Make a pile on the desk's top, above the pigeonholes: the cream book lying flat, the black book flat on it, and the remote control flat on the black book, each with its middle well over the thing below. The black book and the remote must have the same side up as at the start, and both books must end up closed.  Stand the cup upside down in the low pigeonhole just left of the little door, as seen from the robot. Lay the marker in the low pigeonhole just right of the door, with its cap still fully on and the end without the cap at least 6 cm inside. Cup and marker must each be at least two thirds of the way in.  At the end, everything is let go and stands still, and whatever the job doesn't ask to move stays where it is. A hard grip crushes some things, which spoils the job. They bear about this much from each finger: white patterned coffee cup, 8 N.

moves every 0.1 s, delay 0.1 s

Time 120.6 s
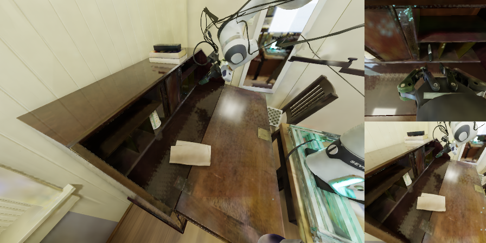C543 R518589431429563531540501591044e613476345

R499502503
R499502503
R499502503
R499502503
R499502503
R499502503
R499502503
R499501503
R499501503
R499500502
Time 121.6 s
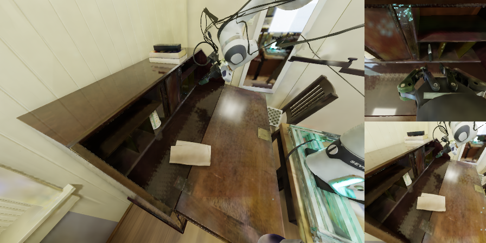C543 R518589432429563531541501591044e613476345

hold
hold
hold
hold
hold
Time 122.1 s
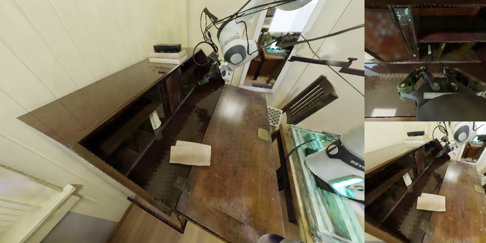C543 R518589432428562531541501591044e613476346

done
